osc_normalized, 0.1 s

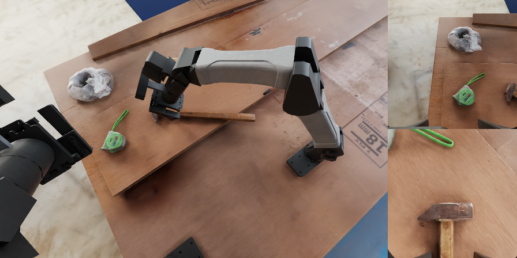R 406 30 37, 26 34 -90, 78 -63 -1, 61. L 340 303 247, 74 2 -67, 2 -100 0, 74. Camera 120 132 584, 31 -21 -93, -56 -83 0

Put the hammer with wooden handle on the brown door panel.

[-0.002, -0.005, 0.002, -0.002, 0.003, 0.000, -0.67, 0.000, 0.000, 0.000, 0.000, 0.000, 0.000, -0.99]
